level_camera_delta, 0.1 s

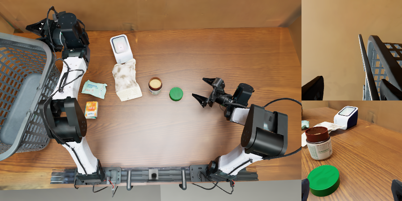R 225 808 325, -80 18 56, 58 2 82, 91. L -425 580 442, -99 0 13, -1 100 -1, 55. Camera 902, 0 95 31, 100 0 0

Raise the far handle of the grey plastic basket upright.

R500500500500500500501 L519494489498515500499
